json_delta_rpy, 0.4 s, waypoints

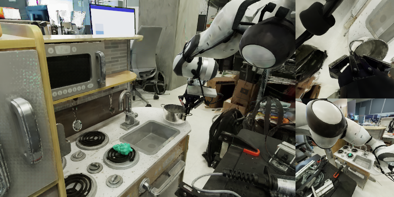R 647 -440 118, 16 -2 -99, 71 70 10, 6. Camera 235 408 533, 58 -73 -36, -77 -64 4

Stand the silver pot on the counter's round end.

{"arm": {"position": {"x": 6.3, "y": -1.1, "z": -2.4}, "rotation": {"roll": -0.3, "pitch": -0.4, "yaw": -1.5}, "grip": 0.00}}
